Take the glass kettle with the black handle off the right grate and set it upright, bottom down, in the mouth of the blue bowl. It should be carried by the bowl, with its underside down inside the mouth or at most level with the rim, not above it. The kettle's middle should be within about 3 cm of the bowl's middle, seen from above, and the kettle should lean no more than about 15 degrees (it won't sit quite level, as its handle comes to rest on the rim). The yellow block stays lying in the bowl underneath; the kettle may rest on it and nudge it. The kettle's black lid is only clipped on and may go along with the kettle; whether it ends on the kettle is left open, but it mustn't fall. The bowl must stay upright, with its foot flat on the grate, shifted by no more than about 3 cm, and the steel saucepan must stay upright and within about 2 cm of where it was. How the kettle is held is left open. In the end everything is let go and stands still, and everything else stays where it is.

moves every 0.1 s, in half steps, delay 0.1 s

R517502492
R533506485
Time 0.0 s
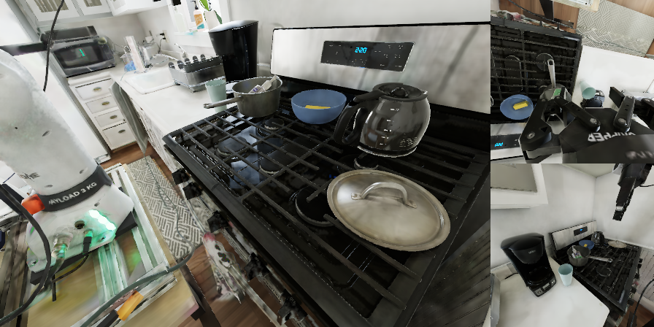C538 R451494413493598519428482567087e377434310

R571512469498504500500
R606516455498506498500
R639520442496512498500
R659522438494518499500
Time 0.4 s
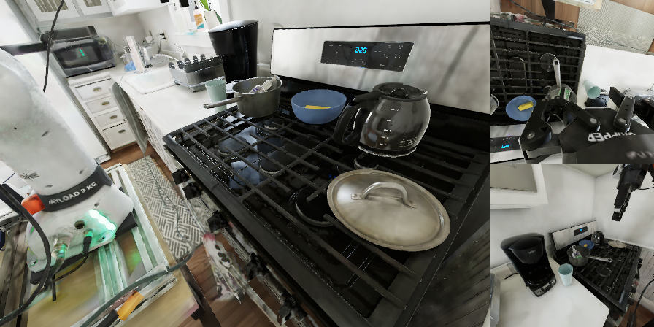C538 R459496408492598519431481570087e379433311

R668522437492524499500
R671524438490528497500
R671526438488534497500
R671526438486538497500
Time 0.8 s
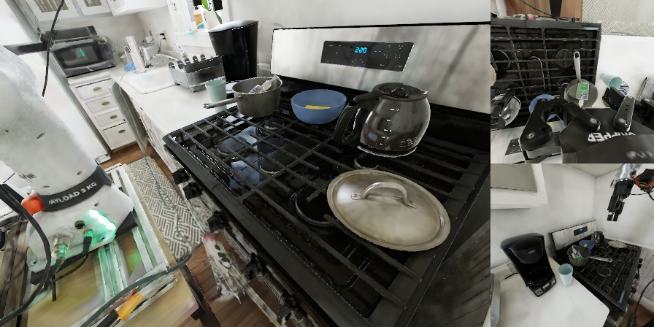C538 R481501398495598517441483579087e386430318

R671528438484542500500
R671528440484546500500
R671532440484546500500
R673534440484546498500
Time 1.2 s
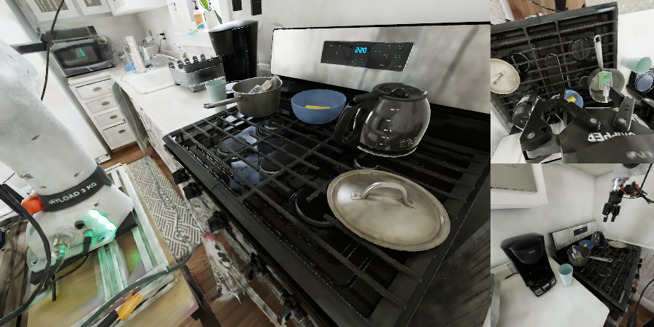C538 R506506387497599511461489591087e400429328

R673538438484546498500
R673540438486544497500
R671546438486538499500
R671550438488534499500
